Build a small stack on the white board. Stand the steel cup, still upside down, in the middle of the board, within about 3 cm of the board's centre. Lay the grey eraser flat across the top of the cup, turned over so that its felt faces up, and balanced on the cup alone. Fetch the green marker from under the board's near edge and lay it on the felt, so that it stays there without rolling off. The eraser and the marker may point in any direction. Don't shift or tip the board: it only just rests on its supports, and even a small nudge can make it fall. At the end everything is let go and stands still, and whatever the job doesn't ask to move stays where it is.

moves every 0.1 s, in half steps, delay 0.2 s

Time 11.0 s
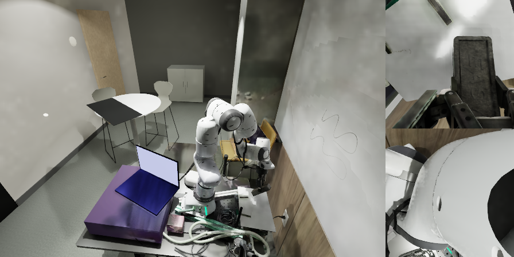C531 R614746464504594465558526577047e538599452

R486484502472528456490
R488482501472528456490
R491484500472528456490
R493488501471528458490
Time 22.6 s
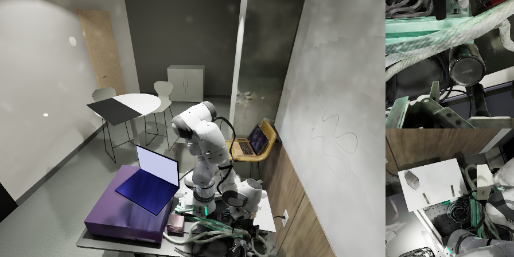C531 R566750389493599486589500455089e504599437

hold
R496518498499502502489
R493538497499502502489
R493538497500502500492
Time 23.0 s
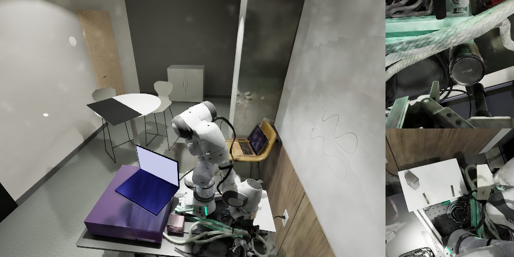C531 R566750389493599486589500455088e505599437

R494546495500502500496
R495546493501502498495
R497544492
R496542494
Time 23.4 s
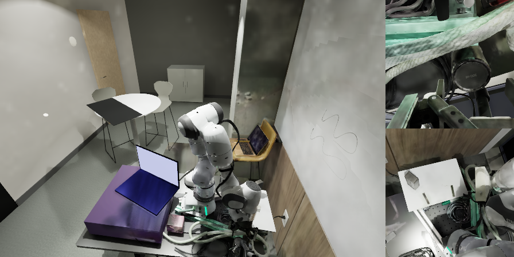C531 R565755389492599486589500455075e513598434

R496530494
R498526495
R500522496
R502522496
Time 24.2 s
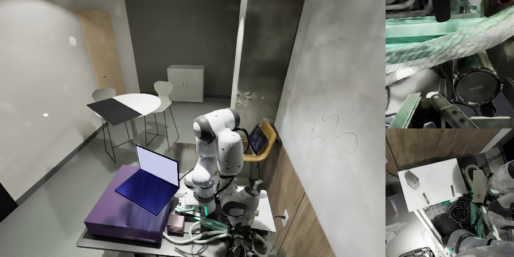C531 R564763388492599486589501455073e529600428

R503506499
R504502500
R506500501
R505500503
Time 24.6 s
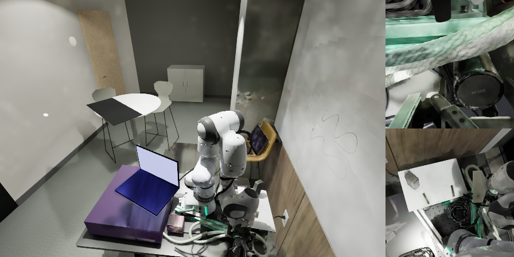C531 R563764387491599486589502455073e533600426

hold
hold
hold
hold
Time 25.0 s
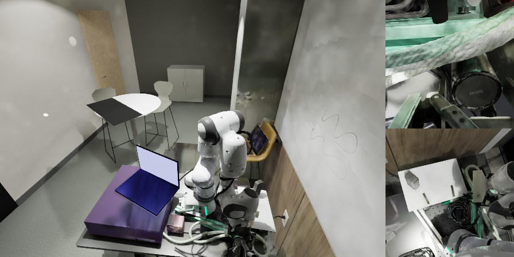C531 R564764388493599486589500455073e533601426

hold
hold
R497498501500500500460
R497494501500500500460
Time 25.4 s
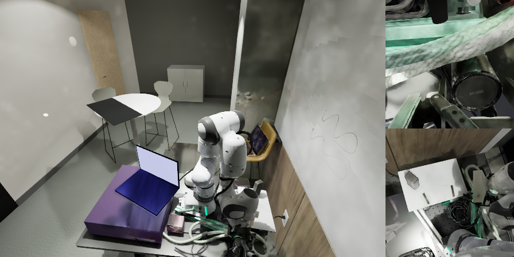C531 R564764388493599486589500454073e534601426

R495492502500500500460
R495490502500500500460
R494486504500498500460
R494482504500498500460
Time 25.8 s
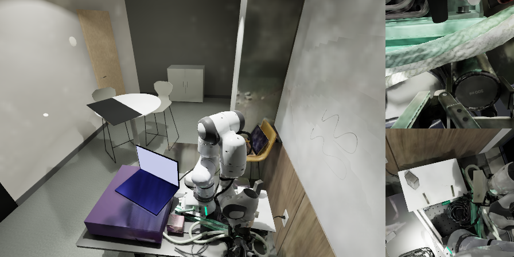C531 R564764387493599486589500454058e533601426

R499452502500498500460
R506424501
R523386507
R542360520
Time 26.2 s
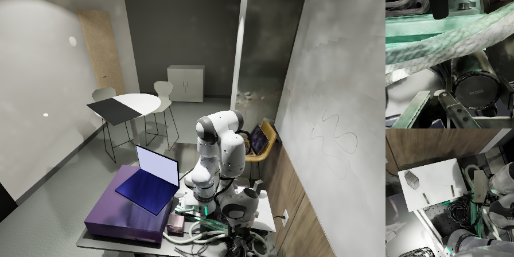C531 R563763386492599486589500454058e529600427

R563374545504496495490
R574398564505496494490
R576428574506494496490
R576456578506494501490
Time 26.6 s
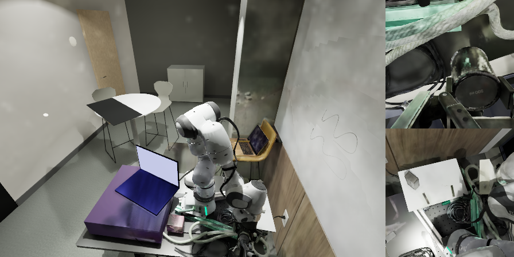C531 R569747384492598483588499453058e508599436

R577474576507496503490
R579482571505498504490
R558488550505500504490
R552494554504496506490
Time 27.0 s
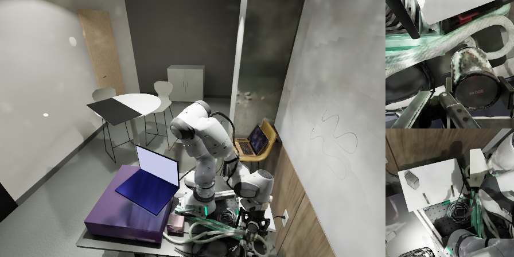C531 R581740394495599484589497455058e501600438

R550498562505492509490
R560498575503488508490
R546498562503492508490
R538502569503488508490
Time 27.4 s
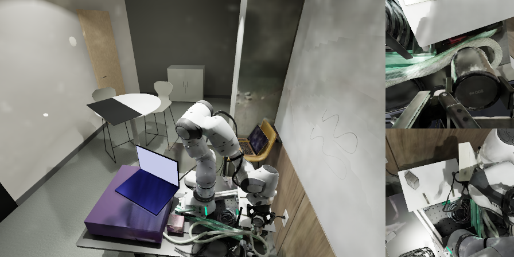C531 R590739401496599484591497459058e506599436

R532504577503482508490
R534506592503476508490
R526504575504482506490
R525506578504480506490
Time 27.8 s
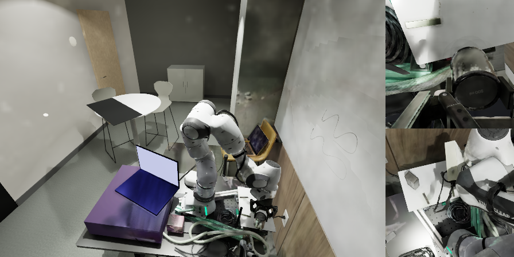C531 R596740410496599484594498466058e511598436

R522508584504476506490
R524512598505472507490
R519510580505478507490
R519510580505476507490
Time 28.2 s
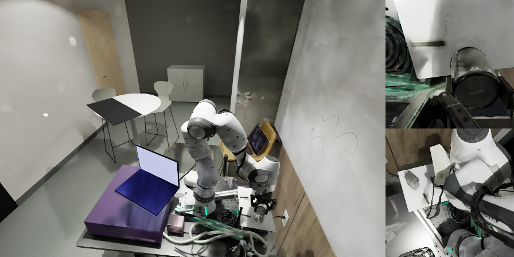C531 R599741420496598483597500477058e514598437

R519510576504476506490
R518510577504474506490
R517508572504476506490
R514506560504480506490
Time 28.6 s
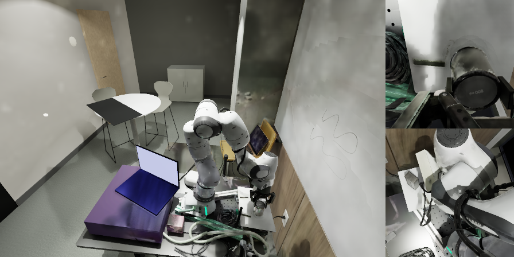C531 R602743431497598483599501488058e518598438

R512506550505484504490
R510504545505486504490
R507504541506488505490
R506502538505488504490
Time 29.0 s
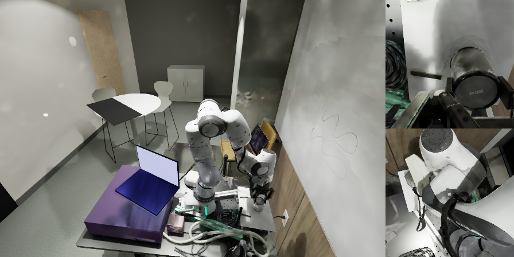C531 R603744437498598482600502497058e522597439

R506502538505490504490
R506502538504490506490
R506502538504490506490
R504502533504492506490
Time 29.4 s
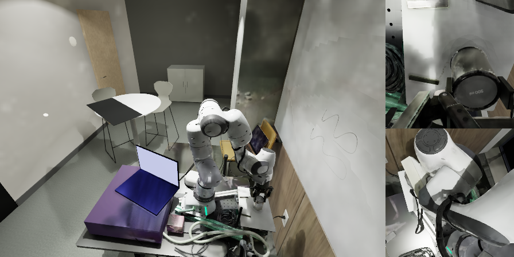C531 R604744441498598482600502501058e523597440

R503500526505494504490
R501500521505494504490
R499498520505496504490
R499498520505496504490
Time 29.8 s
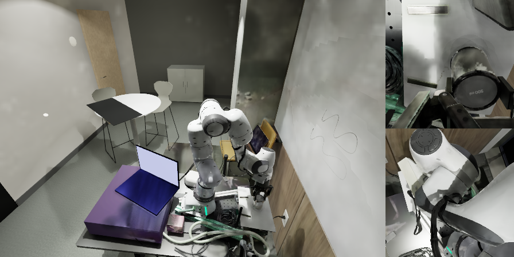C531 R605745443498598482600503503058e525597440

R499498520505496504490
R499498515
R500498509
R498500504
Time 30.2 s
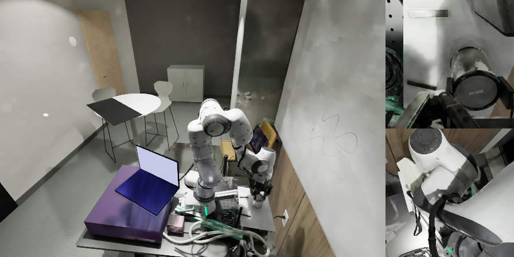C531 R605745444498599484600503505058e525597440

hold
R496500498
R496498498
hold
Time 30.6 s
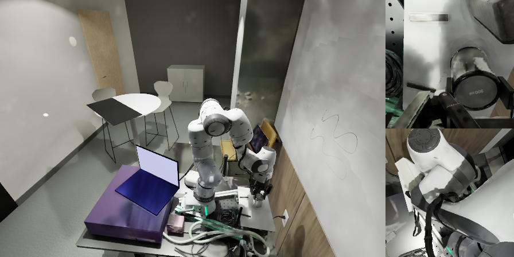C531 R605745445497599485600504506058e525597441

hold
hold
hold
R500508500
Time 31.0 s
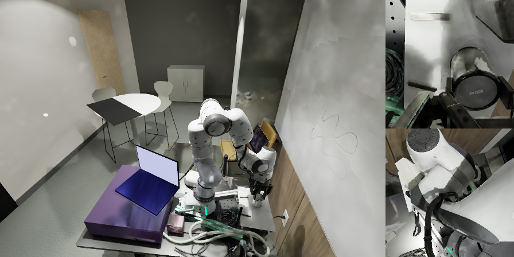C531 R605745445496599484600505506058e526597441

R500514500
R500520500
R500520500
R504524502
R505524503
R506526501
R506522501
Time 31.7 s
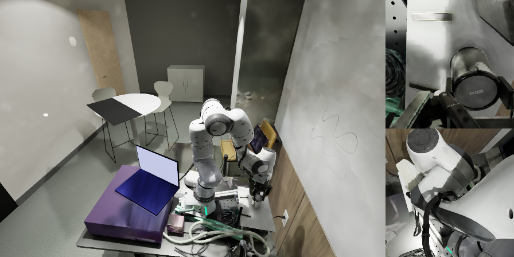C531 R604747445495599484600506506058e528597441

R506518501
R507512499
R507508499
R509506500
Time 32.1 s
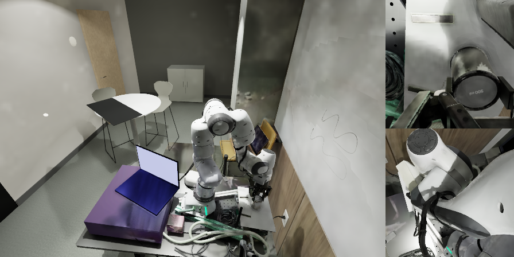C531 R604749445494599484600507506058e530598442

R509506500
R505506498
R502506496
R501504494
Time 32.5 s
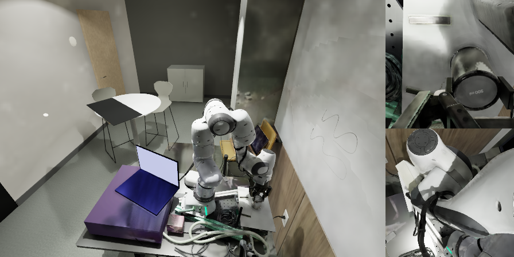C531 R605750446495599485600506506058e531598443

R499502493
R498500495
R500498496
hold
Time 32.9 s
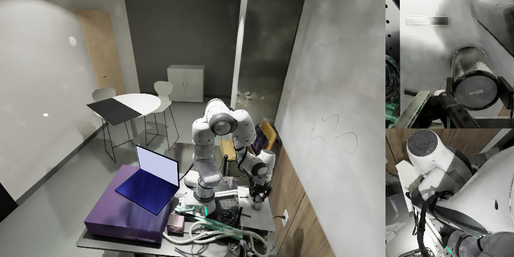C531 R605750446496599484600505505058e532598443

hold
hold
hold
R497498501500500500517
R497498501500500500517
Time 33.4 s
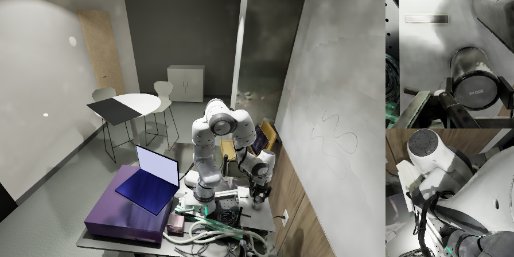C531 R605750445496599484600505505058e532598443

R497498501500500500517
R497498501500500500512
hold
hold
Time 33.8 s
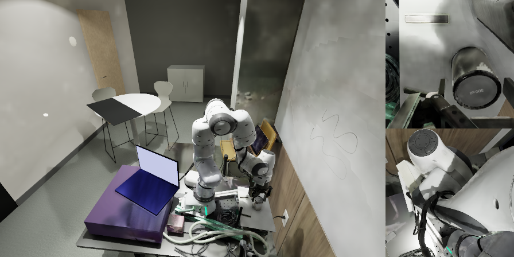C531 R605750445496599484600505505074e532598443

hold
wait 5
R500478500502500501500
R500456500506500501500
R500426500509500500500
